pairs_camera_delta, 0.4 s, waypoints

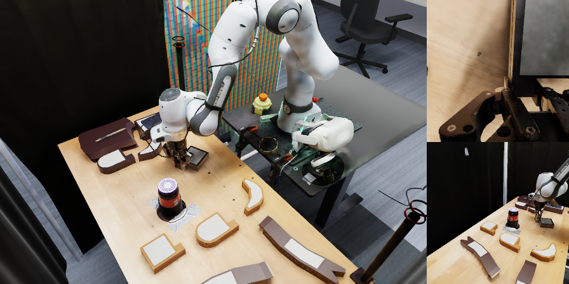R -136 94 1256, 1 73 68, 88 32 -36, 28. Camera 940, 0 -73 -68

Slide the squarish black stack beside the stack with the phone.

position x=-25 y=-66 z=+60 rotation rx=+0.1 ry=-24.3 rz=-22.0 grip=-28
